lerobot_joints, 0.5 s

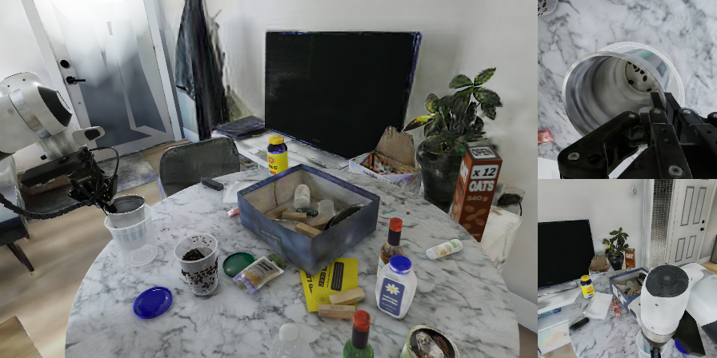R joints 37 18 8 -129 -33 141 32, 398 338 163, 16 -24 -96, -60 74 -28, 8. Camera 157 -415 579, 67 58 -47, 63 -78 -7
{"j1.pos": 36.6, "j2.pos": 18.2, "j3.pos": 8.3, "j4.pos": -128.9, "j5.pos": -32.6, "j6.pos": 140.6, "j7.pos": 31.7, "grip.pos": 9}

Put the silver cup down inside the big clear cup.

{"j1.pos": 36.1, "j2.pos": 21.0, "j3.pos": 7.2, "j4.pos": -128.9, "j5.pos": -34.8, "j6.pos": 145.4, "j7.pos": 32.5, "grip.pos": 9}
